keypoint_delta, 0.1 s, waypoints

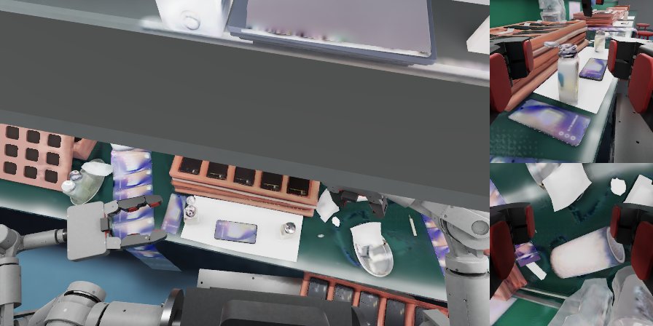R 413 992 284, 43 90 -11, -80 43 42, 106. L -278 1025 253, 96 13 23, 23 6 -97, 106. Camera 1171, 1 91 41, 100 -2 0

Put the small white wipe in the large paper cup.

R525557504473512473490498495 L499504501499499502503501494
